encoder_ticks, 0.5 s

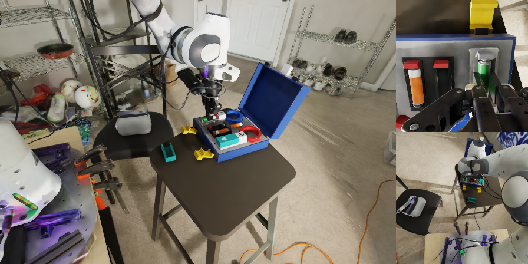R joints -19 30 22 -117 -17 143 23, 596 17 1, 0 -1 -100, 15 99 -1, 14. Camera 223 -494 441, 41 65 -64, 86 -52 3
1827,2385,2293,722,1853,3671,2308,14

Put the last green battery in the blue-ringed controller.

1820,2359,2302,716,1862,3656,2303,29
